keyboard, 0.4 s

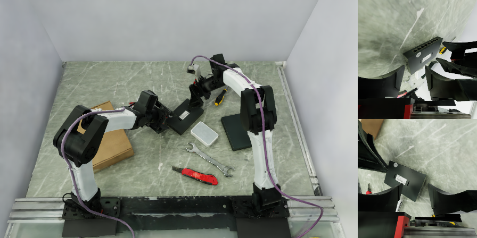R 70 907 648, -77 63 2, 31 35 89, 75. L -32 914 547, 42 76 49, 50 -65 58, 62. Camera 958, 1 85 52, 100 -1 0

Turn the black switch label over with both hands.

R> f1 s1
